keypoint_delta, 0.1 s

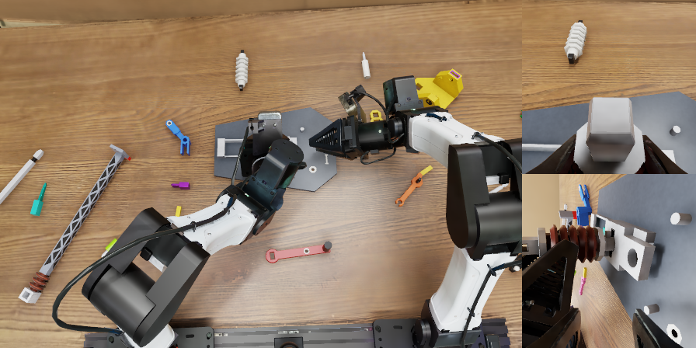R 85 824 346, -92 40 2, 40 91 11, 34. L -16 813 362, -1 50 87, 100 -2 2, 38. Camera 900, -3 94 33, 100 4 0

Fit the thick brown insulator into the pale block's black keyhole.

R500500500501504500498496499 L500502501461501498537499500
